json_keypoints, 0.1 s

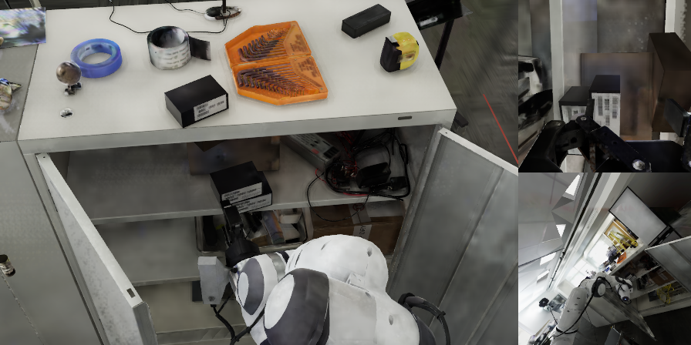R 720 349 -216, 78 62 -11, 10 5 99, 77. Camera -28 6 855, 63 22 -75, 34 -94 0
{"arm": {"points": [627.0, 274.6, -202.5, 715.3, 346.2, -264.1, 725.3, 351.3, -168.1]}}

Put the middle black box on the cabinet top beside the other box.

{"arm": {"points": [629.8, 275.3, -215.0, 723.9, 342.4, -273.3, 730.7, 346.7, -176.6]}}
